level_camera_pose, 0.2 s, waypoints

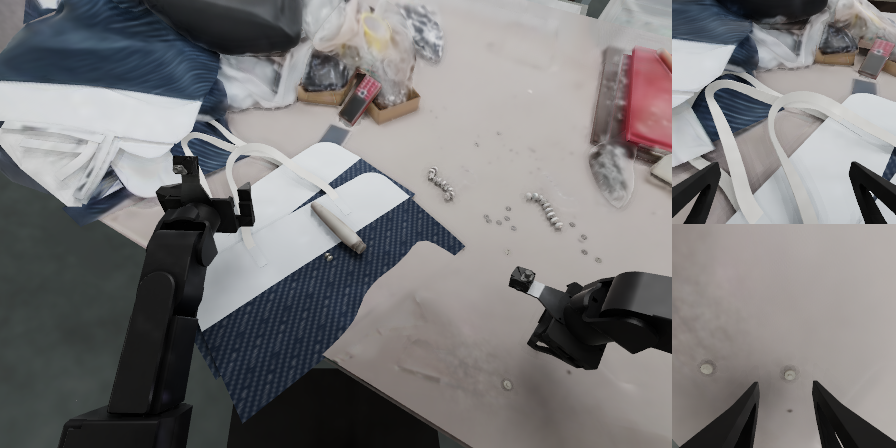R 345 496 91, -3 100 2, 66 1 75, 42. L -200 441 334, 2 37 93, 100 -1 -2, 99. Base. Camera 553, 2 86 51, 100 -3 0
R586624273497600502566501575042 L450610333502537593600499498099 B500500500

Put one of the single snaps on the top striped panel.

R589627271499600501567500574043 B500500499
